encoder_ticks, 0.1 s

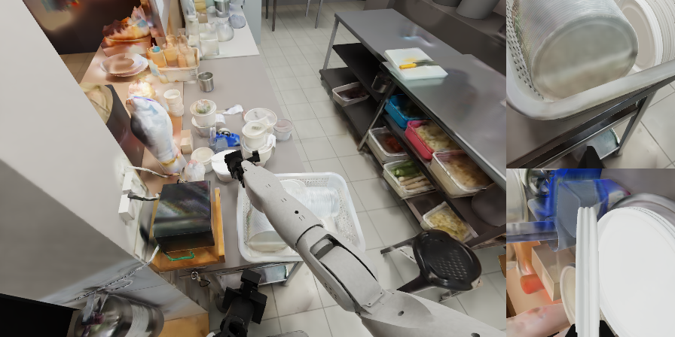R joints -31 4 27 47 -102 5 -18, 803 50 152, 81 25 -53, -50 -16 -85, 10. L joints -24 36 -41 -126 21 26 -23, 306 25 204, 72 -41 -56, -50 -87 0, 0. Torso joints -42. Base. Head -8 53. Camera 166 49 896, 60 -9 -79, -15 -99 0
1699,2094,2353,2580,892,2108,1845,10,1777,2463,1586,617,2289,2343,1781,0,-42,0,0,2048,1955,2646

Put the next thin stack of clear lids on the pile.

1695,2092,2370,2565,870,2122,1871,5,1777,2463,1586,617,2289,2343,1781,0,-42,0,0,2048,1955,2644
